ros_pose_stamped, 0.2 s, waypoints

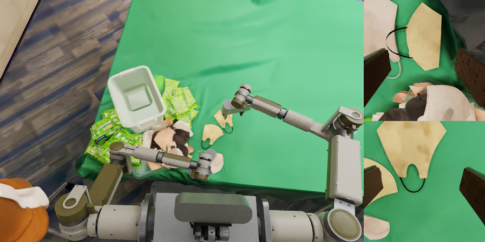R 528 -195 97, 0 -1 -100, 26 -96 1, 84. L 237 -19 82, 1 1 -100, -73 68 0, 72. Camera 43 57 1278, 35 2 -94, 3 -100 -1
right_pose: {position: {x: 0.5281, y: -0.1945, z: 0.0973}, orientation: {x: 0.991, y: 0.133, z: 0.001, w: 0.005}}
right_gripper: {position: 0.0839}
left_pose: {position: {x: 0.2365, y: -0.0191, z: 0.0822}, orientation: {x: -0.399, y: 0.917, z: 0.000, w: 0.007}}
left_gripper: {position: 0.0715}

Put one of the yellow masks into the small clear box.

right_pose: {position: {x: 0.5281, y: -0.1945, z: 0.0973}, orientation: {x: 0.991, y: 0.134, z: 0.002, w: 0.003}}
right_gripper: {position: 0.0840}
left_pose: {position: {x: 0.2334, y: -0.0185, z: 0.0448}, orientation: {x: -0.403, y: 0.915, z: 0.004, w: 0.003}}
left_gripper: {position: 0.0710}
